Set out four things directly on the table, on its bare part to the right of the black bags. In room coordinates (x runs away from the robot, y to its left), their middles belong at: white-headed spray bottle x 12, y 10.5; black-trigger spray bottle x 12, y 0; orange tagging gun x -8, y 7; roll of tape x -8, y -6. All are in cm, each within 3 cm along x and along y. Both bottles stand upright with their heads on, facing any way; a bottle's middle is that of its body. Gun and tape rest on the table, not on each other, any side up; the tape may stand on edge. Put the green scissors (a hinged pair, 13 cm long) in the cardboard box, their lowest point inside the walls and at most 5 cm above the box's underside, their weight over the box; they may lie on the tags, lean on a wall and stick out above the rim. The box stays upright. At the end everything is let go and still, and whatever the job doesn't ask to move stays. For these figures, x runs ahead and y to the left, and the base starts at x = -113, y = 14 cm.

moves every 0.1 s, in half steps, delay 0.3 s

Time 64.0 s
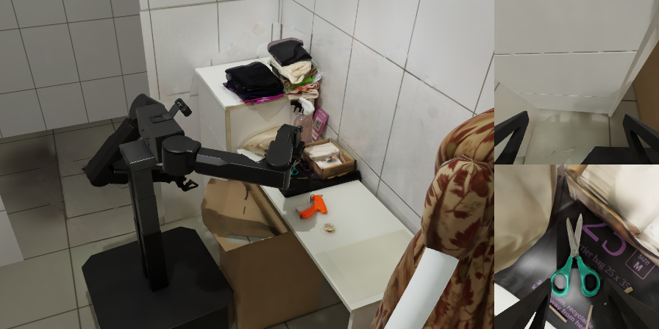C534 R551790692516594531589500454054e527735601 L433859749572552546545515412100e331807702

R497502519
R494502515
R495500511
R493500510
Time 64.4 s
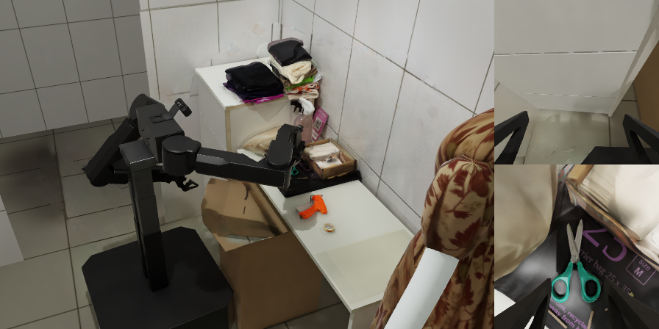C534 R552790693516593532589500454054e527735602 L433859749572552546545515412100e331807702

R493500510
R495498509
R497498505
hold
hold
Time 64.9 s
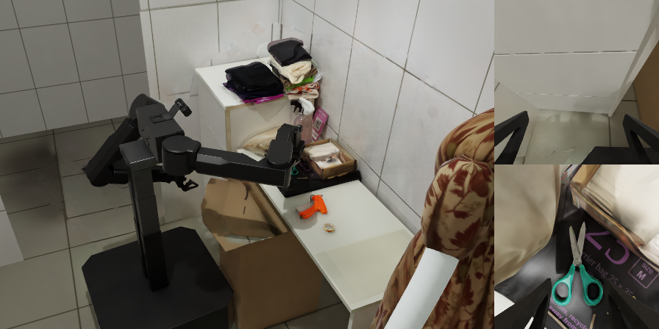C534 R551790694516593532589500455054e528735603 L433859749572552546545515412100e331807702

hold
R504518506499500502500
R507536508496500503500
R505546507495502504500
R504542505
R507530504
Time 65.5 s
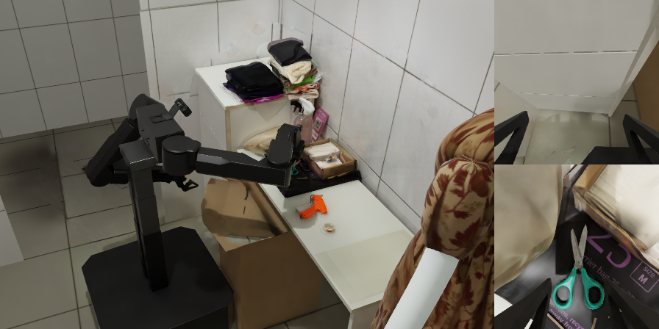C534 R551792696516593532589500455054e528735605 L433859749572552546545515412100e331807702

R505522503
R503520504
R501518503
R501518503
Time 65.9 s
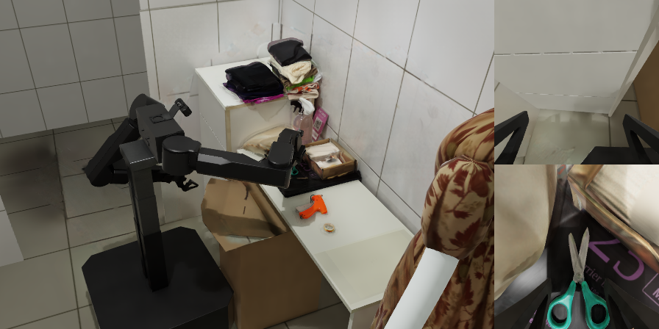C534 R552799697515594531589501454054e529738608 L433859749572552546545515412100e331807702

R501518503
R501518503
R500514500
R501508498
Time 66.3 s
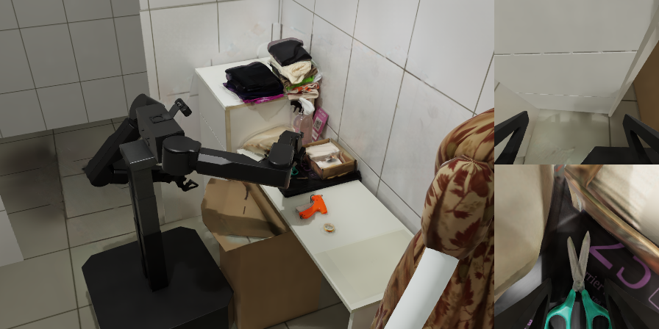C534 R553802698515594531589501454054e529740609 L433859749572552546545515412100e331807702

R501508498
R501508498
R501508498
R501508498
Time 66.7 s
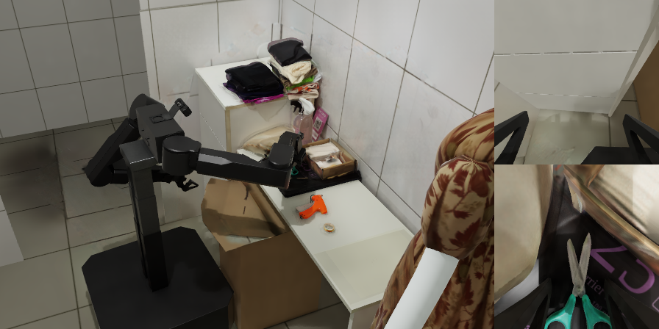C534 R553803699515594531589501454054e529740610 L433859749572552546545515412100e331807702

R499508497
R499508497
R499508497
R499506497498500499460
R499506497498502499460
R492506498499500502461
R496508494499500502481
R497506492499500502489
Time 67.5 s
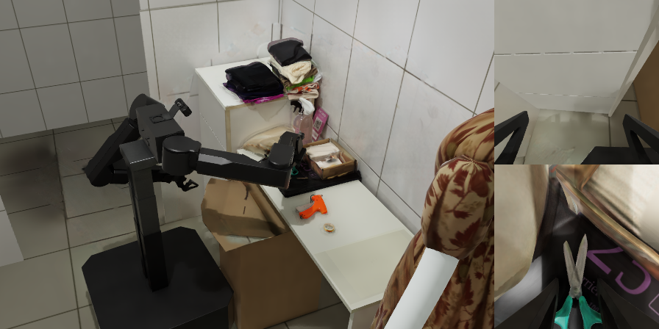C534 R554803699516594531589500454029e529741610 L433859749572552546545515412100e331807702

R499506493497500501489
R499506493497500501489
R499506493
R499506493
